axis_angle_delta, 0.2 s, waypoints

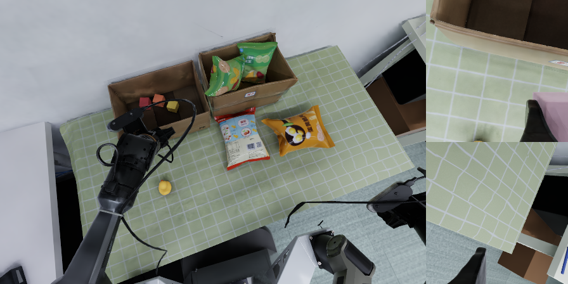R 139 -455 254, 49 -50 -71, 45 -56 70, 100. L 433 131 193, 38 6 -93, 27 -96 5, 33. Camera 236 3 763, 25 -7 -97, -26 -97 0

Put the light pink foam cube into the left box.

right position: 0.0 0.0 0.0; rotation: -0.99 -0.10 0.08 0.1; gripper: 10.0
left position: 3.6 0.8 0.7; rotation: -0.06 0.02 -1.00 0.5; gripper: 2.7
